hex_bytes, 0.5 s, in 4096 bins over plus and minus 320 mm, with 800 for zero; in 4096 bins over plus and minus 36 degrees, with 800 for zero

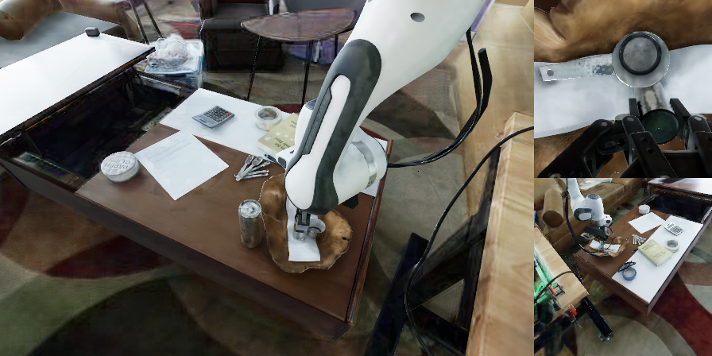R 102 602 364, -1 100 -10, -16 -10 -98, 35. Camera 674, 2 76 65, 100 -2 0

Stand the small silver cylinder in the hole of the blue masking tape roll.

8C26BC5CB8037FF802FFE
